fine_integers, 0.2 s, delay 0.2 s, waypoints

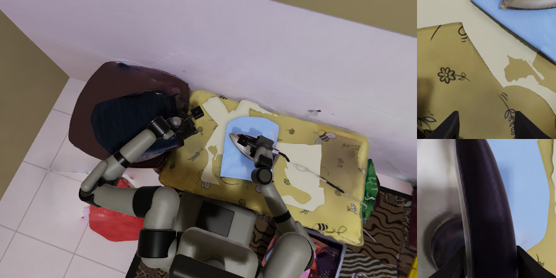R 470 -61 128, 50 16 -85, 86 -15 48, 32. L 419 229 190, 31 -43 -85, -69 -71 11, 38. Camera 119 58 1181, 27 9 -96, 33 -94 0
46972,-6103,12789,21050,18813,7402,3204,41934,22925,18965,25730,-9975,6589,3779

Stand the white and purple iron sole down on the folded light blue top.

47412,-5723,12382,20899,18769,7666,0,41983,22966,18978,25708,-9966,6671,3870
